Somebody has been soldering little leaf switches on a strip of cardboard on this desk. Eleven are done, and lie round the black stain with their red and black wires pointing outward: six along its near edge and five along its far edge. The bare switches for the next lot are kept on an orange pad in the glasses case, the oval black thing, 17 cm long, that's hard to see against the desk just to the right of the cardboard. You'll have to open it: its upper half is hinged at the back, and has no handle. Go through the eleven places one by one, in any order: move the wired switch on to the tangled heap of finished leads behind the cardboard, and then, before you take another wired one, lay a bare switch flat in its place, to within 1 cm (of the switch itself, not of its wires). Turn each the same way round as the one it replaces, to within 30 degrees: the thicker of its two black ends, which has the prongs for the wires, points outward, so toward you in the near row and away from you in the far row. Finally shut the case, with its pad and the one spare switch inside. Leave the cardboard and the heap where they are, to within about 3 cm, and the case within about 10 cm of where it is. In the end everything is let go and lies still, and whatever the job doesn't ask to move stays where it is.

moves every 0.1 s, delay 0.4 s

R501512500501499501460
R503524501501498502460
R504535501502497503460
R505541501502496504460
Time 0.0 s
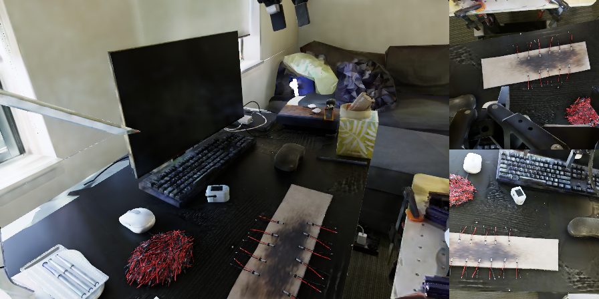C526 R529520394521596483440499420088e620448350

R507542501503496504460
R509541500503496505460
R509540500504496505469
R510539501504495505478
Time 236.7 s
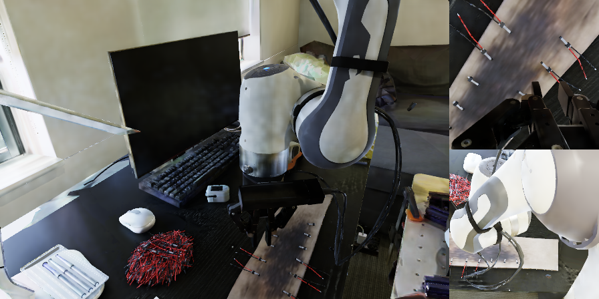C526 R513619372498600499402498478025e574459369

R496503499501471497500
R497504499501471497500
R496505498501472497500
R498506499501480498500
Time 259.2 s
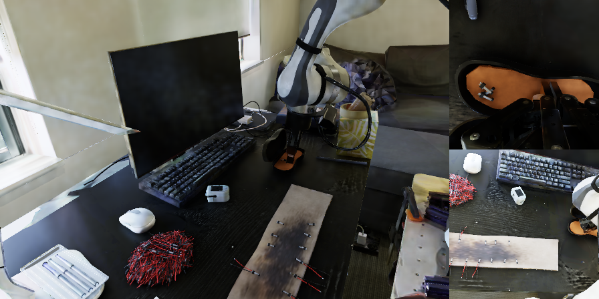C526 R545624468488599504466500406004e588470406

R502486499
R502478499
R502465499
R503455497
R504448494
R506445492
R508445490
R509446490
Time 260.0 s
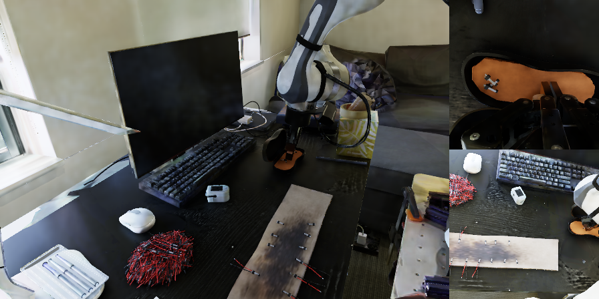C526 R544619470487599506466501406004e589467403

R510460490
R511474490
R511486491498499497495
R511494492498499497495
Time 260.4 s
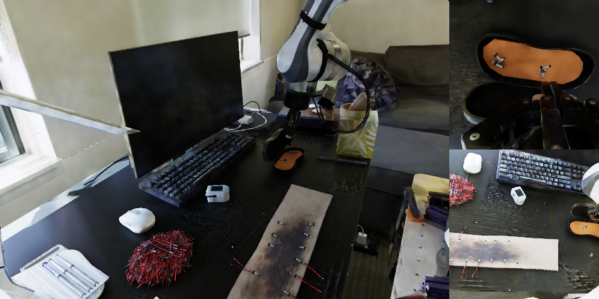C526 R543606471486599506466501406004e593461396

R510495493498500497495
R509495494
R507494495
R504494496
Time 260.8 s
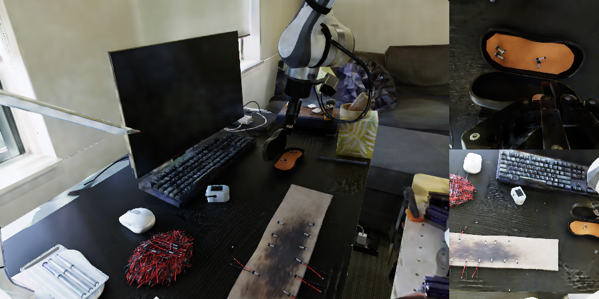C526 R543600470487599506466501406004e595458391

R501495497
R499498498
hold
hold
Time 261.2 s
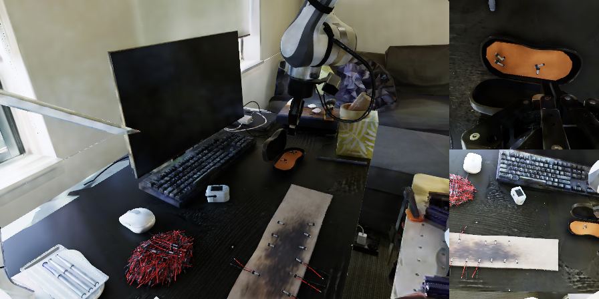C526 R546600469489599504466500406004e595457390

R499502501
R500502502
R500501502
R499501502
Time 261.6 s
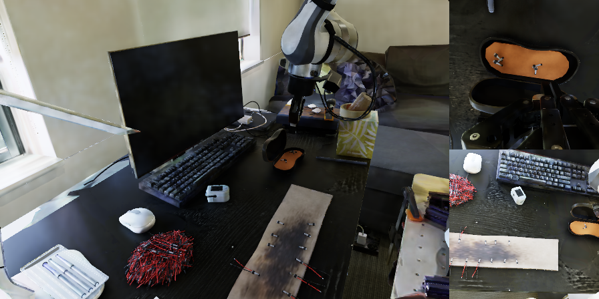C526 R546599468489599504466500406004e596457389

R499501501
R499501501
R499501501
R499501501
R497502500e499501501
R493503495e497501501
R486505488499502500495e494501499
R478508478499504500496e491501497
R471511469498506499496e488501495
R466513460498507499496e485501493
R463515453498509499496e483502491
R461516447499510498496e481502489
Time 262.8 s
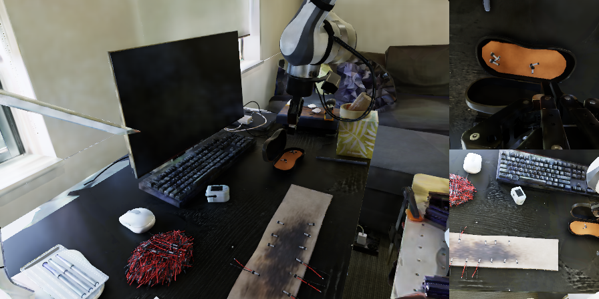C526 R543599465489599503464499407004e594457388

R461517442500511498496e480502487
R462518437500512498496e480502485
R464518432500512499496e480502483
R468518428500513499496e480502482
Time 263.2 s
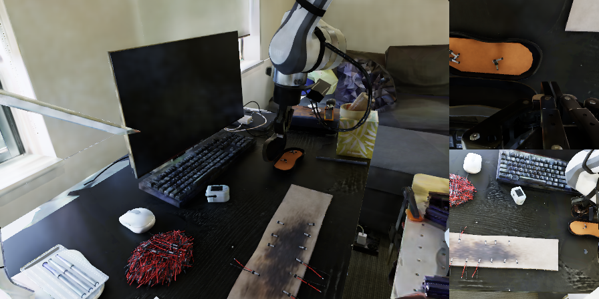C526 R532603451492600500457496410004e590457386

R472518426500513498496e481502480
R477518425500514498496e481502478
R481517425501514499496e482502477
R486517426501513499496e484502477
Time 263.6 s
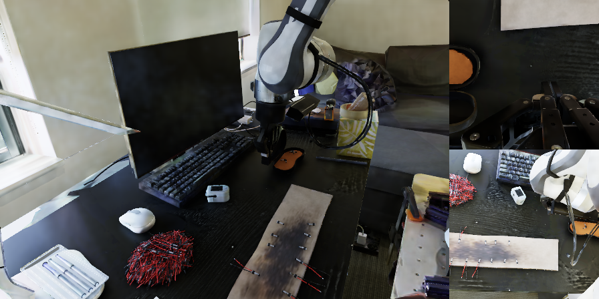C526 R520608429495600499447496415004e584457380

R491516428501513499496e486502477
R496515433501512499496e488502477
R499513438501512500496e490502478
R502512444502511500496e491501479
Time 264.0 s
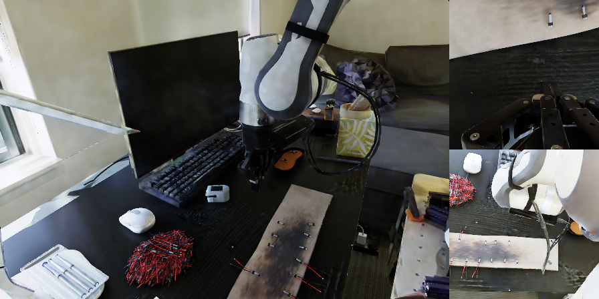C526 R513612404498600498436497423004e579458373

R504511450502510500496e493501481
R506509458501509500496e494501483
R505508466501507501496e495501486
R504506476501506501496e496501490
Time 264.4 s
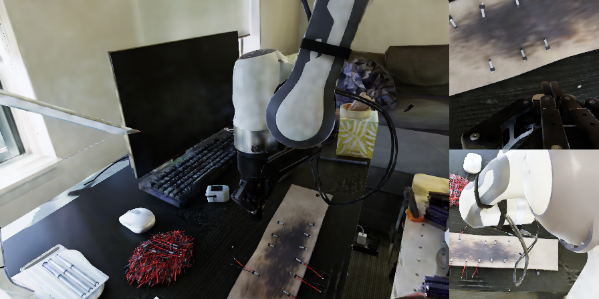C526 R512616383501600499428500431004e575458366

R503505486501504502496e497501494
R502504494500503502496e498501497
R501503500
R500502502
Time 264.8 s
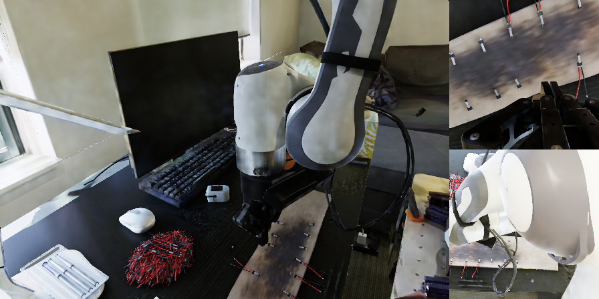C526 R514618370502600500423501436004e574458362

R499502502
R499502501
R499502500
R499502500
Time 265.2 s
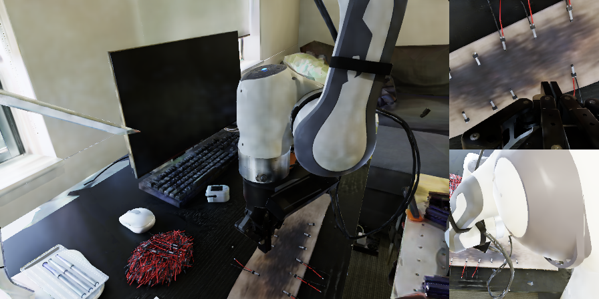C526 R514619368502600500422502437004e574458361

hold
hold
R500504499
R500508499
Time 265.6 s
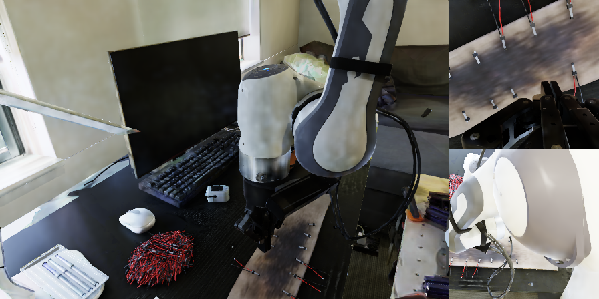C526 R514619368501600500421501438004e574458361

R501511499
R501514500
R500514500
R499513500
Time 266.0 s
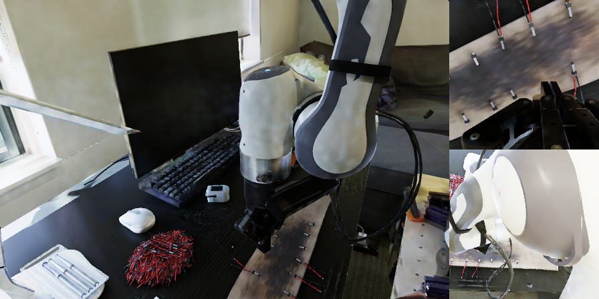C526 R514620368500600500421500439004e573459361

R498510500
R496508501
R495505501
R494503501
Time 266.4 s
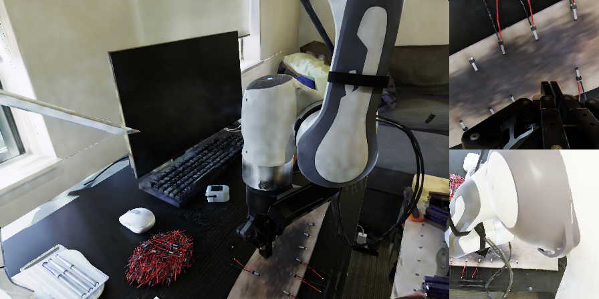C526 R515624368500600500421500439004e570461361

R494502501
R494501501
R495501501
R497501500
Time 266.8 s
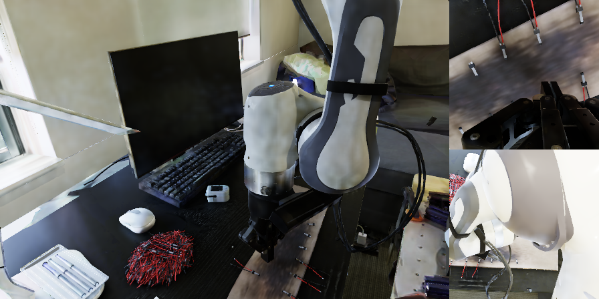C526 R516625368500600500421500439004e568462361

hold
hold
R501500500500500499514
R502499500500500499513
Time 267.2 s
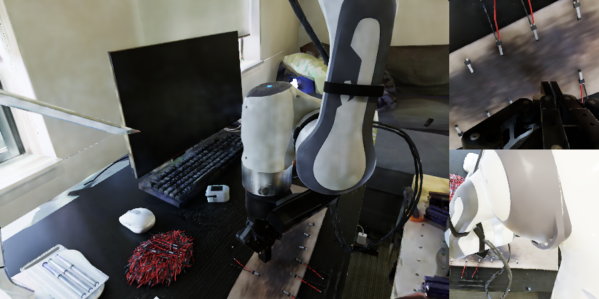C526 R514626368500600500421500438004e567462361

R502499500500500499512
R502499500
R502499500
hold
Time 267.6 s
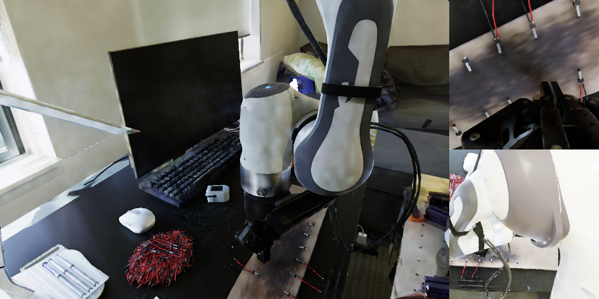C526 R514626368500600500421500438014e567463361

hold
hold
hold
hold
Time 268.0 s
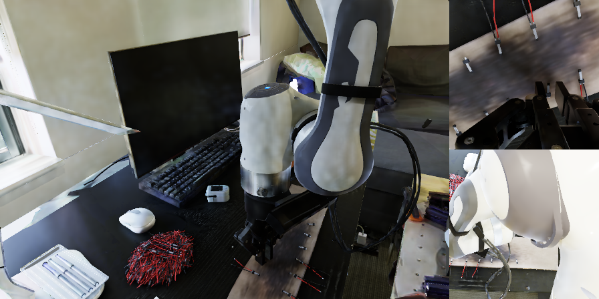C526 R514626368500600500421500438017e567463361

hold
hold
hold
R500494500
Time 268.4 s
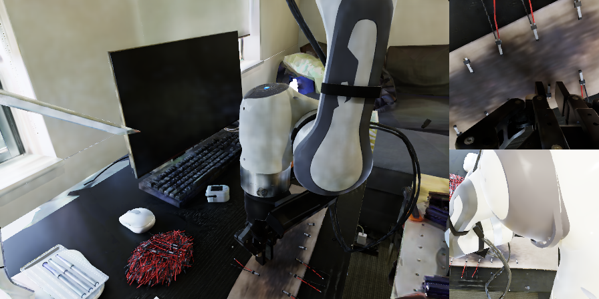C526 R514626368501600500421500438017e568462361

R500490500
R502483502
R504479504
R510482509500494501500
R516486513500490501500
R520492515500488500500
R518495512500491500500
R516497509500491500500
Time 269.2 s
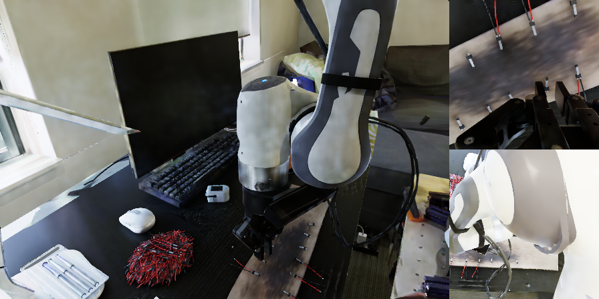C526 R513622369501600500422501437017e570460361

R513497507500491501500
R513497506500491501500
R512497507500492501500
R511497506500492501500
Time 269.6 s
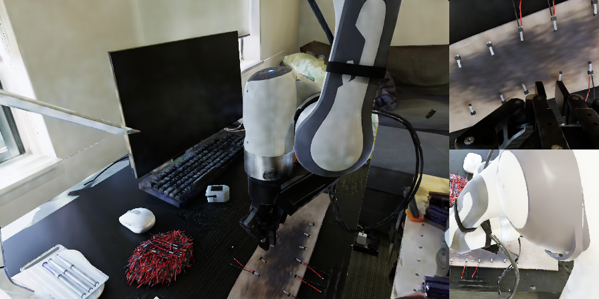C526 R517620373501600500428501430017e573459362

R511496506500492502500
R509497504500493502500
R507497502500495502500
R505497500500497502500
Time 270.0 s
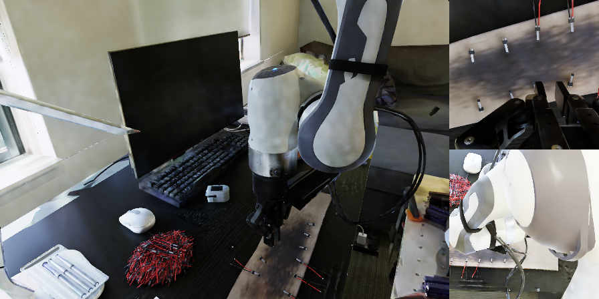C526 R519620376502600500434501425017e575458364

R503497499500498502500
R503498498
R503498499
R503498499
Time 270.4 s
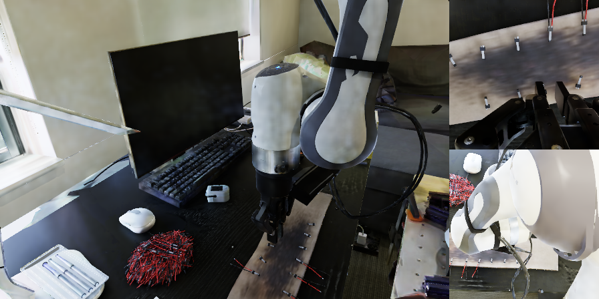C526 R521620377502600500437501422017e575458365

R501498500
hold
hold
hold
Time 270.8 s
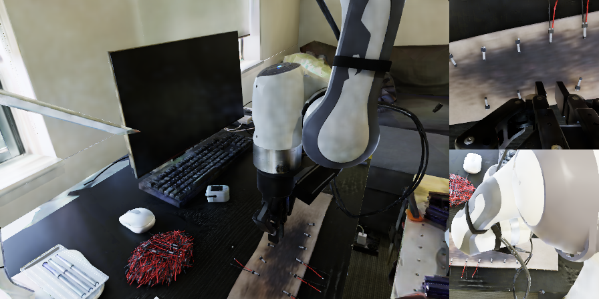C526 R522620377502600499438501421017e576457365

hold
hold
hold
R509503491500500500513
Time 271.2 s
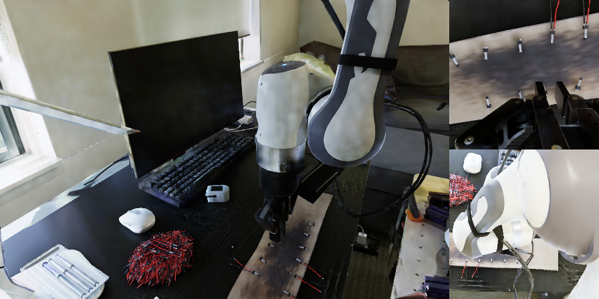C526 R522619377501600500439500421017e577457365

R518505483500500500513
R526507475500500500496
R530507470501500500488
R526506474501500500486
